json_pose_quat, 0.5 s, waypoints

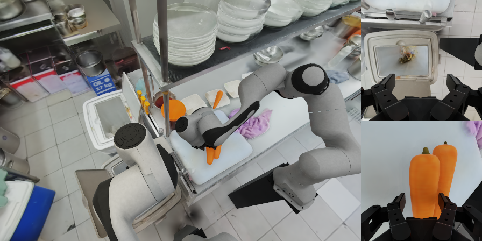R 356 -27 65, -22 -44 -87, -54 -68 48, 56. L 332 309 296, -1 0 -100, -100 -2 1, 85. Camera 149 305 946, 43 -28 -86, -52 -85 2
{"right": {"position": [0.356, -0.027, 0.065], "rotation": [0.252, 0.917, -0.308, -0.038], "gripper": 0.056}, "left": {"position": [0.332, 0.309, 0.296], "rotation": [0.004, 0.715, -0.699, -0.002], "gripper": 0.085}}

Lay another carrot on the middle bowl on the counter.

{"right": {"position": [0.355, -0.026, 0.064], "rotation": [0.234, 0.921, -0.309, -0.031]}}
